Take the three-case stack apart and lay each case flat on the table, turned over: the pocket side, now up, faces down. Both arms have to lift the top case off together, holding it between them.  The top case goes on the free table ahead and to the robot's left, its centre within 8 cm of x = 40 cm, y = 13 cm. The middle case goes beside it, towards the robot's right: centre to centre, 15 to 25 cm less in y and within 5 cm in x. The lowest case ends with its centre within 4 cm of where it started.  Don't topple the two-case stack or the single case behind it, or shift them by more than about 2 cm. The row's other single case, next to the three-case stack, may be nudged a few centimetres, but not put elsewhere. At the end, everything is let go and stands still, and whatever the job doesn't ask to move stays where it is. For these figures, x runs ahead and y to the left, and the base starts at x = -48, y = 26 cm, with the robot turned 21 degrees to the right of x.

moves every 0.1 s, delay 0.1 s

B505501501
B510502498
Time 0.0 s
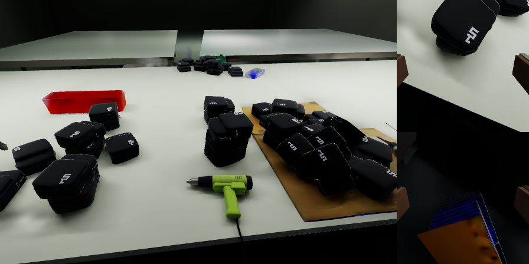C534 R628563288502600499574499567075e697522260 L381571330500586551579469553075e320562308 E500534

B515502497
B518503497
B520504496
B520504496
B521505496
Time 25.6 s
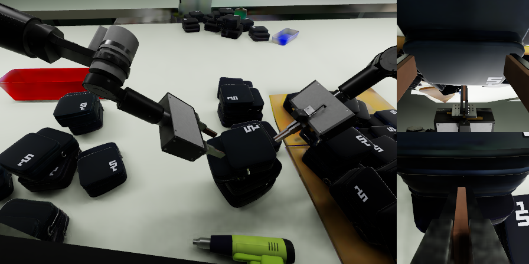C547 R553603335434574486478499598000e670560297 L510596325570569516478499598062e381511327 E506547

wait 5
R502498501 L497499500
R505497502 L495497499
R503492501 L497493499
R501487500 L499491500
R500491500 L500494500e495505503
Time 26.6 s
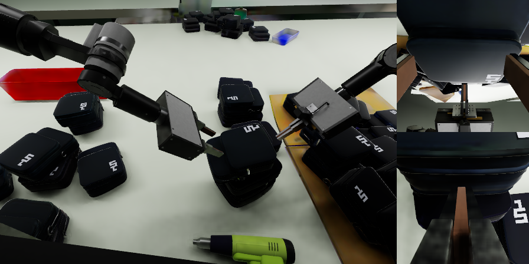C547 R554600336434574486478499598000e670559297 L509594324570569516478500598062e379510327 E506547

R499491501 L500494500e495506503
R500488500 L499491500
R500486500 L499490500
R499486500 L499490500
R499486501 L499489500
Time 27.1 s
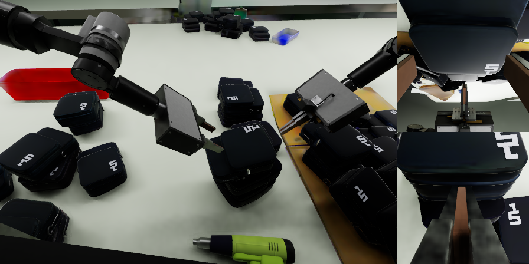C547 R554594336434574486479499598000e670555297 L508590324570569516478500598062e377511327 E506547

R500490501 L500493500
R498491501500499499500 L495494499500499501500
R496489501500498498500 L490492498499499503500
R496488502501498498500 L490491497499499503500e491501499
R496488502501498498500 L490491497500498502500
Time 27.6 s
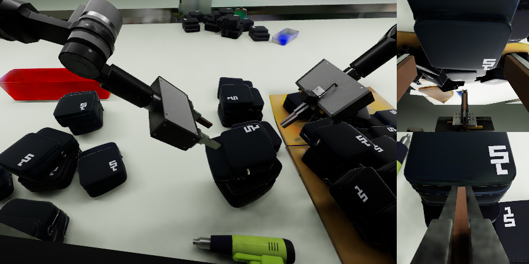C547 R553588336436575485477499597000e667552299 L505585324568571516477500597062e374509326 E506547

R496488502500498498500 L490491497500498501500
R497493502 L494495499
R497497502501499499500 L494498499499499501500
R496497502501498499500 L491499497499498502500
R496497502500498499500 L490498497500499502500
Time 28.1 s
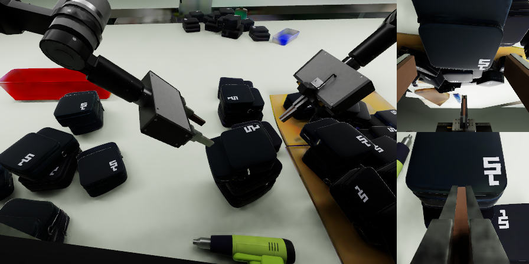C547 R551585337438577484474499597000e663548301 L501582322566573518474500596062e371508324 E506547

R497498501500498498500 L491498498500499502500e494505502
R497498501 L492498498e495506503
R497498502501498499500 L494499498499499501500
R497498502 L494499498
R497498501 L494499498500499501500
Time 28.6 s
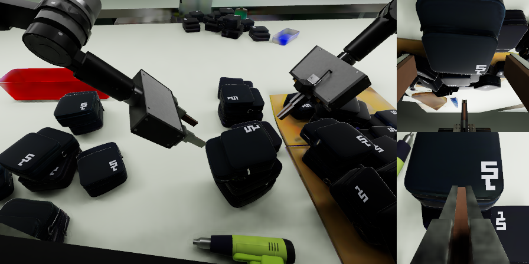C547 R550583338441579483471499596000e659546303 L497582321563575519472500596062e368508324 E506547

R498499501500499499500 L494499499500499501500
L497499499e499505503
R499500500 L497500499500499501500e499507504
R499500500500499499500 L497501499
R498500501 L497500499
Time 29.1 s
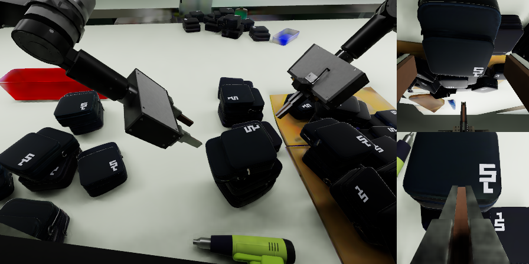C547 R549583338442579482470500595000e658545304 L494581321562576520470500595062e367509324 E506547

R498500501 L496500499499500501500
R499500501501499499500 L496500499
L497500499
R499500500 L498501499500499501500
R499500500 L498501499
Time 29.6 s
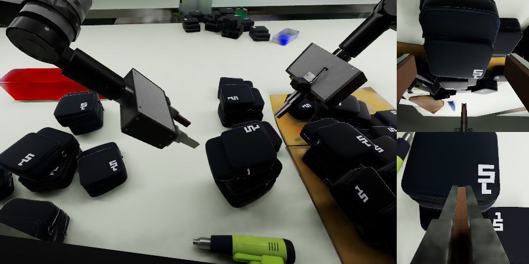C547 R548583339443580482469499595000e656545305 L493581320561577519469500595062e366510324 E506547

R499500501500499499500 L498500499e499508505
L497500500e498511506
R498500500 L498500499
L498500499
R499500501500499499500 L498500500500499501500
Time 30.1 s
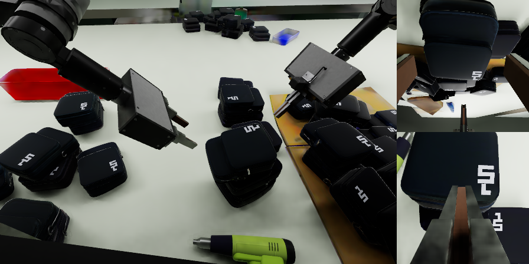C547 R548583339444580482468499595000e655544305 L492581320560578520469500595062e365511325 E506547

L497500500
R498500500 L498500499e499507504
R499500500 L498501499e499509505
hold
hold
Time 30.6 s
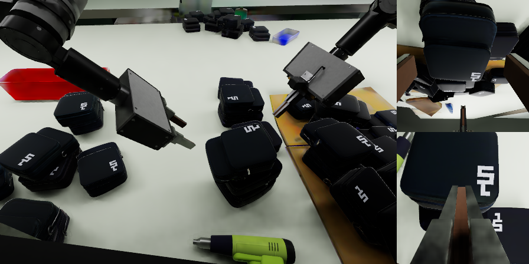C547 R547583339444581481467499595000e655544306 L490581320559578520468500595062e365513326 E506547

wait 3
B500500495
B500500489
B500500485
B500500482
B500500480
B500500479
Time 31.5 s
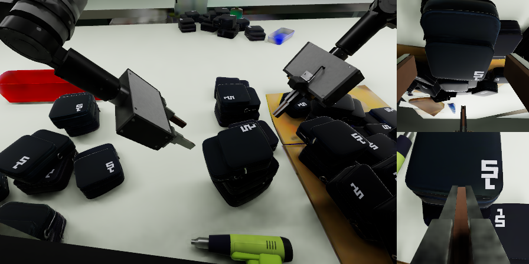C547 R548583339444581481468500595000e655544305 L491581320559578520468500595062e366513326 E506547

B500500479
B500500479
B500500479
B500500479
B500500479
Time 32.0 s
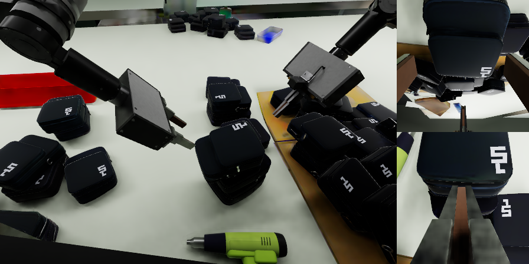C547 R548583339444581481468500595000e655544306 L491581320559578520468500595062e365513326 E506547

B500500489
B500500500
B500500509
B500500510
B500500508
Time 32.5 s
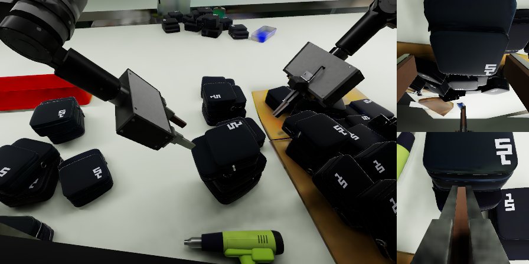C547 R550584345444581482469500595000e657545310 L493582327559578519470500595062e368514335 E506547

hold
hold
hold
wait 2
R496503500500500499500 L500506501500500499500
R493506500501500498500 L501511502501499497500
